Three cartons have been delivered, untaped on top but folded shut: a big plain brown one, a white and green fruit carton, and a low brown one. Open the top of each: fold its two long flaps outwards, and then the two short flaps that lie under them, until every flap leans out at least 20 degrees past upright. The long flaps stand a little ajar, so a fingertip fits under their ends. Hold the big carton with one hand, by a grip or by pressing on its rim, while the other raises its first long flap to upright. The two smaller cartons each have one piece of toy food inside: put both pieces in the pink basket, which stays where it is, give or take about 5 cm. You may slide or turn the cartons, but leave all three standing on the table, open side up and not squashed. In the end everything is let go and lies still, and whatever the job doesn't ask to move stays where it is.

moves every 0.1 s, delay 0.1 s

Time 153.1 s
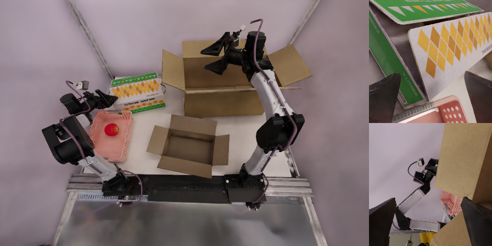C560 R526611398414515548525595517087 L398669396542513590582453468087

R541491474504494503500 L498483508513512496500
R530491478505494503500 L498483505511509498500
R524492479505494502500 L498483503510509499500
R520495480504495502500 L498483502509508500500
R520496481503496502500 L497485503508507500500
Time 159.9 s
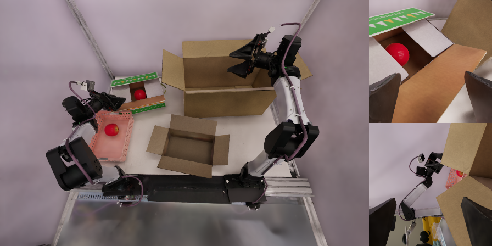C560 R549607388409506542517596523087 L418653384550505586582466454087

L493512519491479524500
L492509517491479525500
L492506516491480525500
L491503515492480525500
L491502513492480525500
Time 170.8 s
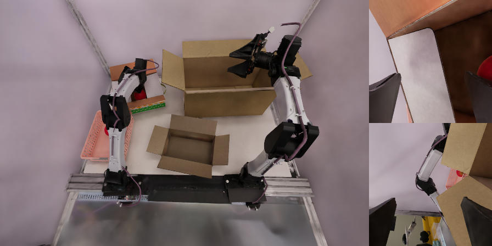C560 R549607388409506542517596523087 L411682428439560552569573498087

L500498500
L493498500500499500500
L485498499500497500500
L479498498500496500500
L473498497500495500500
L469498496500494500500
L468498496500494500500
L478490492501496504500
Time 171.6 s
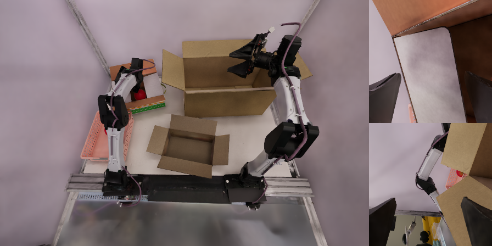C560 R549607388409506542517596523087 L404681427436560549569573501087

L488482488501497509500
L496470486501500511500
L500452488504501511500
L493434490508501507500
L485426489510501504500
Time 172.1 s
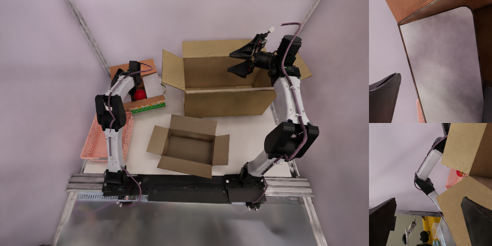C560 R549607388409506542517596523087 L400680422430556545562578499087

L470432485509500501500
L458442481506500500500
L449460480504499499500
L448475481
L459486486500502498500
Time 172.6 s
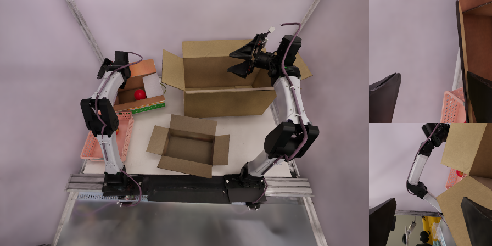C560 R549607388409506542517596523087 L390660417429550550561579508087

L462494488499503498500
L463497490500504497500
L472496493501504497500
L472496495504503498500
L475496498506504498500
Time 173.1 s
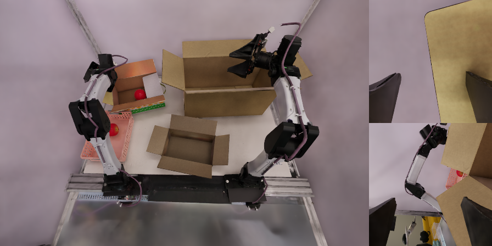C560 R549607388409506542517596523087 L375661412429553547562579505087

L493486502507505497500
L507472506507505495500
L524470508509506488500
L536471507511507481500
L544482505512507474500
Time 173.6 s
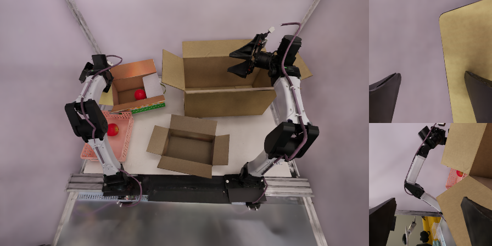C560 R549607388409506542517596523087 L372660412433554550565576505087

L549491502510508471500
L549496502509507469500
L549498502509507468500
L549499502509506467500
L550498502508506466500
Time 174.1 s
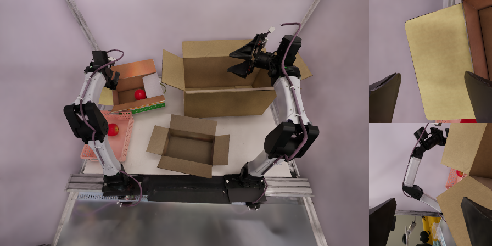C560 R549607388409506542517596523087 L386662413454567558584553506087

L550499501507505466500
L550502501506505466500
L550502502506505466500
L550502502506505466500
L550501502505506465500
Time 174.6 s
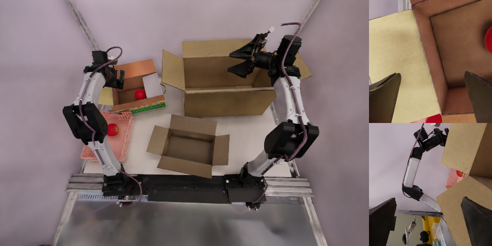C560 R549607388409506542517596523087 L399667414479575563597522505087

L550500503506506465500
L550497506506506465500
L549497506506506466500
L547494507506506466500
L546494508506506465500
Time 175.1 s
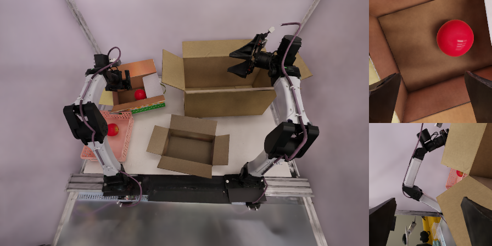C560 R549607388409506542517596523087 L414672414508576564599488501087

L545494508505506465500
L544494508505506465500
L542497508504507465500
L540500507503507465500
L537504505501507466500
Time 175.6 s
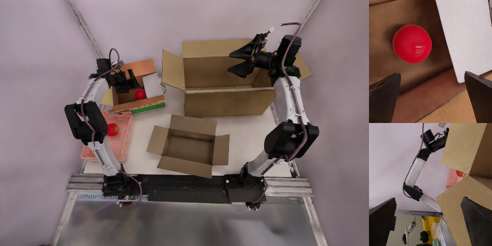C560 R549607388409506542517596523087 L427673416535566566589455497087

L532508504500507469500
L527511503499507472500
L518508502499506479500
L514505501499506482500
L511503500500505484500
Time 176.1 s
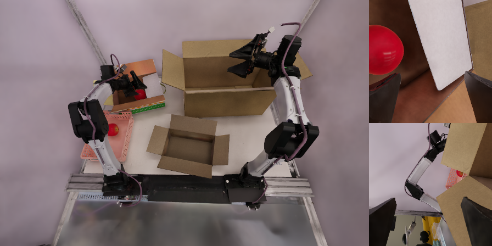C560 R549607388409506542517596523087 L436677417553555564574433495087

L511506498499505485500
L510510497498505485500
L510511497498506486500
L509510497498506486500
L507509497498505487500
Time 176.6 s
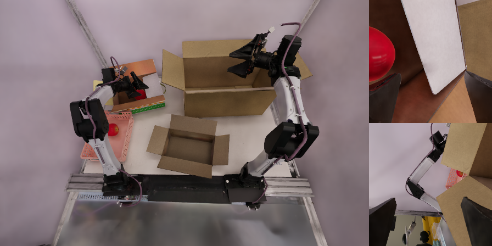C560 R549607388409506542517596523087 L439679417560549563566425495087

L506506497498505489500
L504504497499504491500
L503502497499504493500
L502502496499504494500
L502503496499504494500
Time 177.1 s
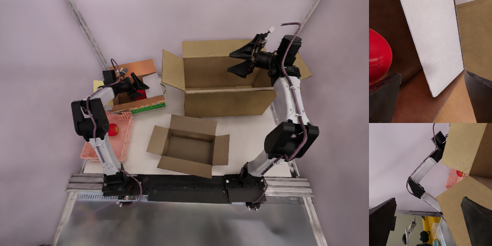C560 R549607388409506542517596523087 L440680417563546563562422494087

L502503496499504494500
L502503496499504495500
L502504496498503496500
L503502497499503498500
L503499498
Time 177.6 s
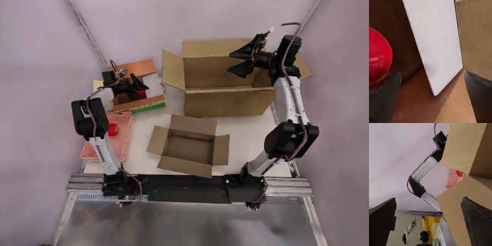C560 R549607388409506542517596523087 L440681417567543561558419494087

L501499499
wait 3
L506500502499499501500
L513501504
L519501507499498502500
L522501509498496503500
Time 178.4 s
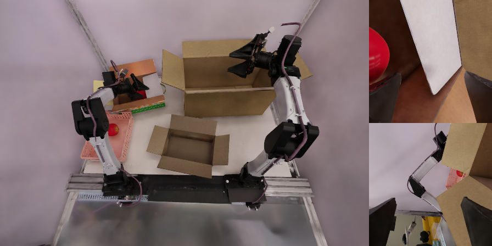C560 R549607388409506542517596523087 L441681416568543560557418493087

L525500512499496501500
L523499515501495500500
L515491517503494497500
L509484517504494496500
L504474515504494495500
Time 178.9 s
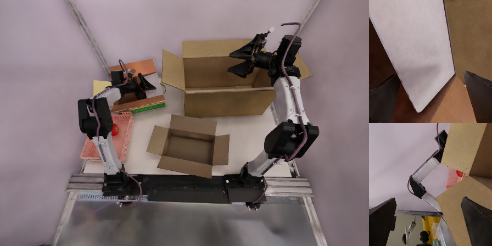C560 R549607388409506542517596523087 L451681417569543558556417495087

L501468514504495496500
L506454514505496495500
L511440516507497495500
L523433516508499494500
L532432515508500493500
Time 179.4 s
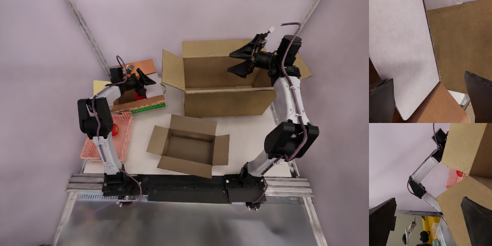C560 R549607388409506542517596523087 L452673422569538562551414496087

L543441514508502493500
L549452514508503492500
L541466513507502494500
L540481517507502493500
L540493520506501493500
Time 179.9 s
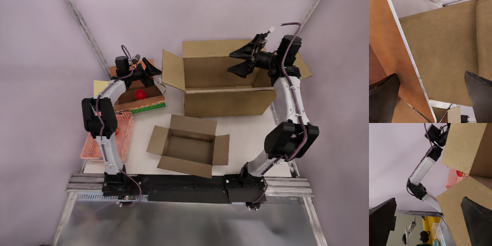C560 R549607388409506542517596523087 L466659425574529560544411489087

L532495519506500494500
L531494519508500495500
L529488520511499495500
L510478515511499497500
L492473508509498498500
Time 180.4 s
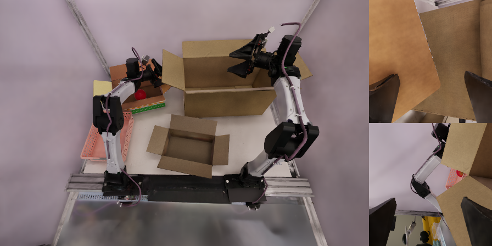C560 R549607388409506542517596523087 L477663429579524557538409485087

L473476502507497507500
L461478498507496515500
L453481495507496522500
L453479491508496526500
L454477489509497528500
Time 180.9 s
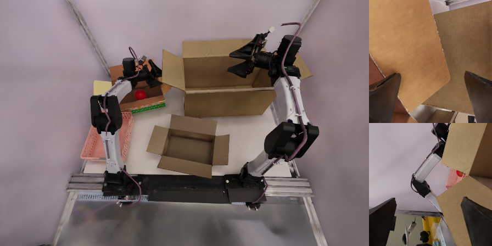C560 R549607388409506542517596523087 L468666429575532558548413486087

L455481488509497530500
L453487487507498531500
L450492487505497532500
L449494487504498532500
L448494487504498532500
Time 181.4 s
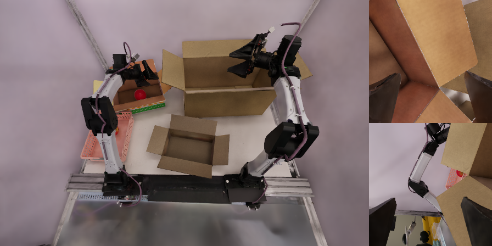C560 R549607388409506542517596523087 L453668426562551559572432483087

L449495488504499532500
L450497488503500532500
L453502490502501533500
L455506492501501533500
L462515492499502530500
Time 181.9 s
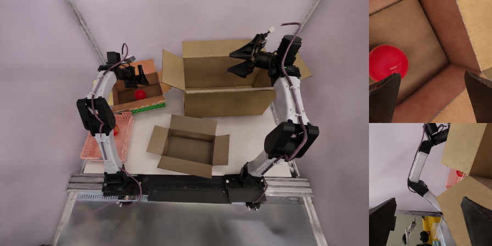C560 R549607388409506542517596523087 L438673423544569558589459481087

L469520492497502527500
L475522493496502523500
L482520494496501518500
L487521493495501515500
L491520492495501514500
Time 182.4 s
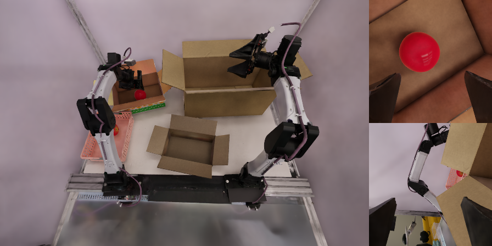C560 R549607388409506542517596523087 L429678421528578556596482478087

L493520491495501513500
L496520491495501511500
L497518491495500510500
L496516492496500510500
L495515493496500510500
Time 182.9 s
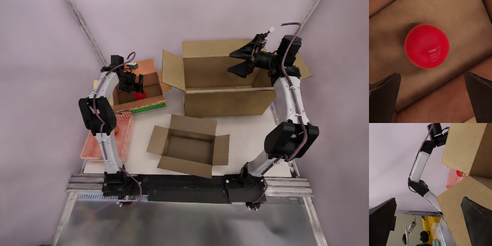C560 R549607388409506542517596523087 L427683419521583552597490476087

L496514494496500509500
L496510496498500508500
L497508496498499506500
L497507496498499505500
L497504498499499504500
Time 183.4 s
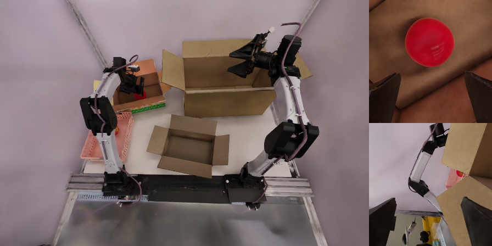C560 R549607388409506542517596523087 L427686417518585550597495475087

L498503499499499504500
L498503499499499504500
L499503499499499503500
L500503499
L499502498
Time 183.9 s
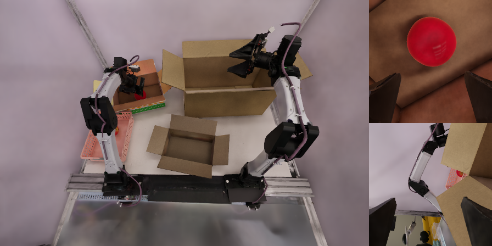C560 R549607388409506542517596523087 L426686417515585550597497476087

L499502498
L499502499
hold
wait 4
L503507506
L504515512
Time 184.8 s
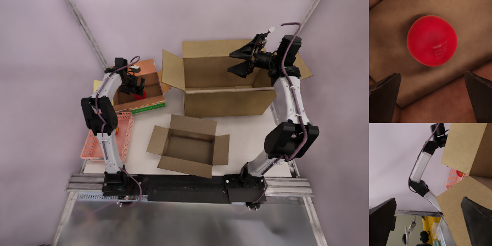C560 R549607388409506542517596523087 L426687417514586549597498476087

L505520515
L505517518
L505508521505500500500
L504500524508500500500
L503497528510500500500
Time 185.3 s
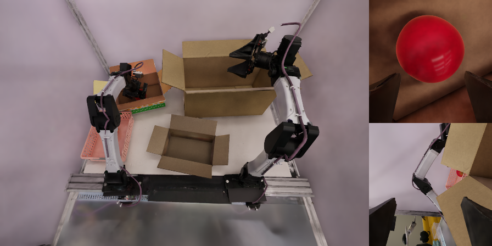C560 R549607388409506542517596523087 L427699417514589543597496475087

L502496529510499500500
L502494527510499500500
L502493523509499500500
L502493518507499500500
L502494516506499500500
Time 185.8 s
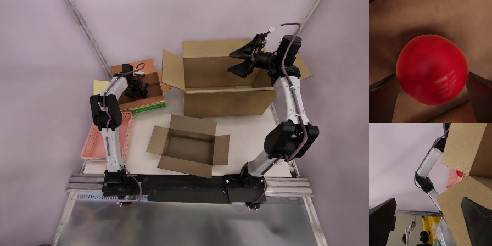C560 R549607388409506542517596523087 L428702422515588545597497475087

L501497515505499500500
L502498514505499500500
L501495514505499500500
L501491515506499500500
L501489514506498500500
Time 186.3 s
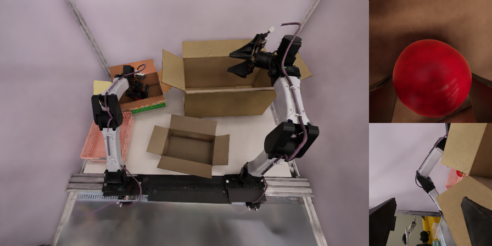C560 R549607388409506542517596523087 L429705422515588544597497475087

L501488514506498500500
L501487514507498500500
L500487514507498500500
L500488513506499500500
L500490510504499500500
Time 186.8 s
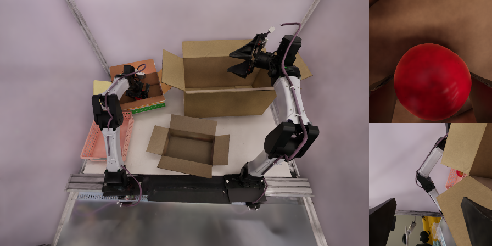C560 R549607388409506542517596523087 L429705423514587546597497475087

L500492506503499500500
L500498502
L500503497
L500503496
L500503496
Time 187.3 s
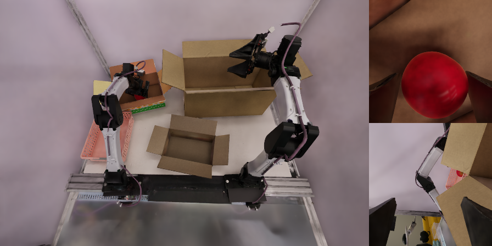C560 R549607388409506542517596523087 L429702426514585550597499476087

L500503496
L500503496
L500503496
L500503496
L500502496
L500501498
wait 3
L500499499500501500469
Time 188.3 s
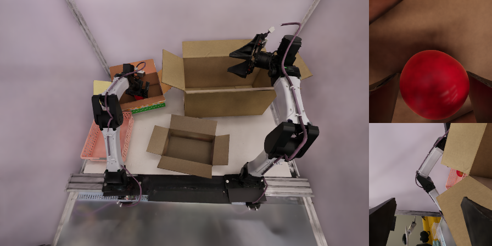C560 R549607388409506542517596523087 L429703426514586549597498476087

L500499499500501500469
L500499499500501500476
L500499499500500500481
L500499499500500500481
L500499499500500500481
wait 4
L500484501
L500469502501500500490
L491458493501499500490
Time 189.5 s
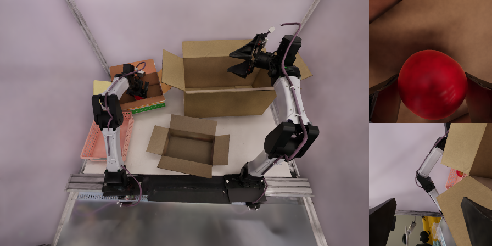C560 R549607388409506542517596523087 L429703425514586549597498476075

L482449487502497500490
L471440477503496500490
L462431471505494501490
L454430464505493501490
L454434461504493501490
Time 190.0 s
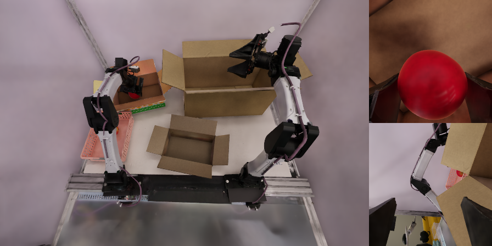C560 R549607388409506542517596523087 L422687418511586550598499480075

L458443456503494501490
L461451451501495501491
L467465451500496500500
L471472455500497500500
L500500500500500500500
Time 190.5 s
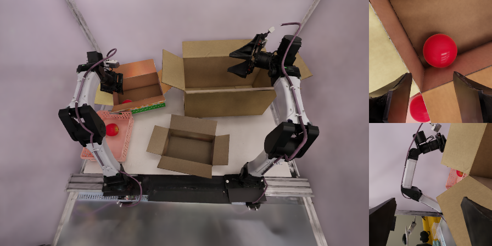C560 R549607388409506542517596523087 L406666402504584554600501490055

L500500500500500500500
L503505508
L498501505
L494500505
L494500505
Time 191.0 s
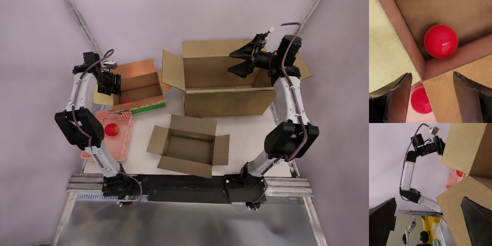C560 R549607388409506542517596523087 L406665399504584554599502490055

L499503511498494501531
L503506518496489503531
L508509524493485504524
L513514526491483504500
L515520520489482504500
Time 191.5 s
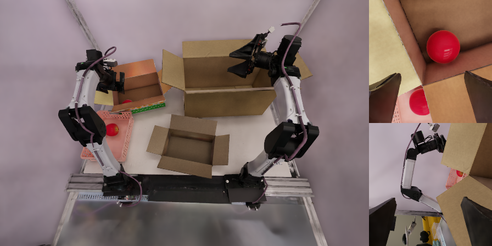C560 R549607388409506542517596523087 L407665404498585552600504497086

L511523514488480504500
L507526508488478505500
L505527505487478505500
L501529498487479506500
L498527493487482506500
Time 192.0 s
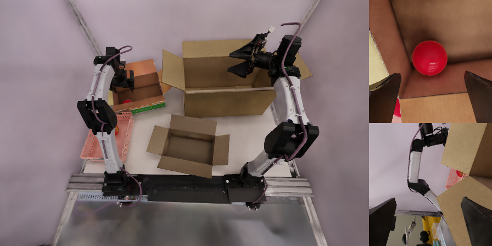C560 R549607388409506542517596523087 L414673411486590540599509515086

L496525488487484505500
L496516490491489504500
L496512492493490504500
L496510490493492504500
L497511491493493504500
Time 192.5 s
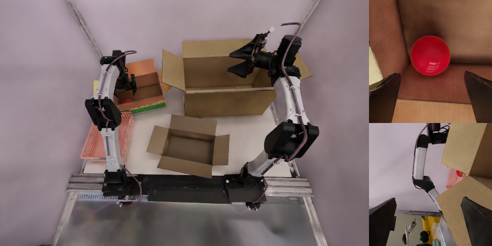C560 R549607388409506542517596523087 L413679408478594528595514527086

L497513492493493504500
L497514492493493504500
L496513492493493504500
L497510494494495503500
L497507496496496503500
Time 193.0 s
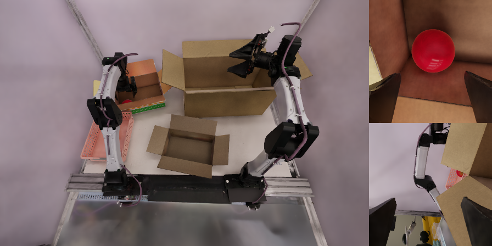C560 R549607388409506542517596523087 L412682405475595520593518532086

L498506497497497503500
L498505498497498503500
L498505498497498502500
L498505498497499502500
L499505499498499502500
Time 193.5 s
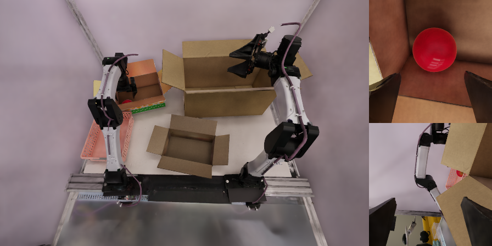C560 R549607388409506542517596523087 L412682405474595518592519533086

L499504499
hold
hold
hold
hold
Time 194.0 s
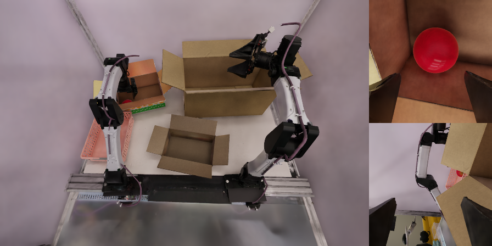C560 R549607388409506542517596523087 L412684404472595516592522534086

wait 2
L502507501499500501500
L504515500497501502500
L503524499496501504500
L504531497494502505500
L501536496494502506500
L498533498495502506500
